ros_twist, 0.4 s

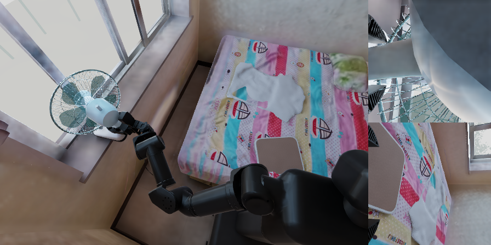R 314 -219 196, 75 61 -26, 63 -78 -1, 94. L 165 944 388, 5 98 -18, 100 -3 9, 63. Camera -152 385 1164, 47 20 -86, 32 -95 -4

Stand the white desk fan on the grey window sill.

right_twist: {linear: {x: 0.000, y: 0.000, z: 0.000}, angular: {x: 0.00, y: 0.00, z: 0.00}}
right_gripper: {position: 0.094}
left_twist: {linear: {x: -0.064, y: 0.114, z: -0.012}, angular: {x: 0.01, y: -0.01, z: 0.17}}
left_gripper: {position: 0.023}
